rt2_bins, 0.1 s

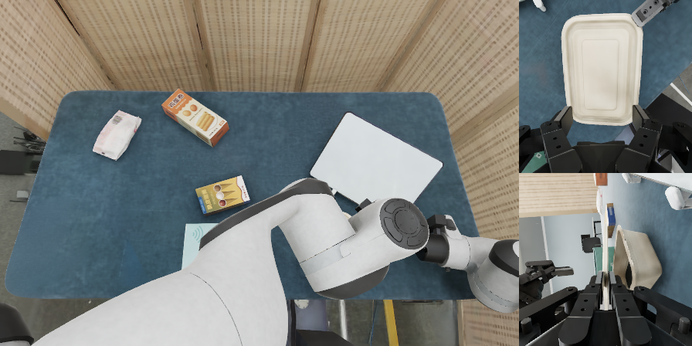R 349 -341 85, 10 99 -12, -7 -11 -99, 6. L 306 -211 156, -1 0 -100, -70 -71 0, 68. Camera 225 -23 839, 37 1 -93, 6 -100 1

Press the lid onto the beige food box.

0 128 128 128 128 128 128 255 130 126 127 128 128 128 172
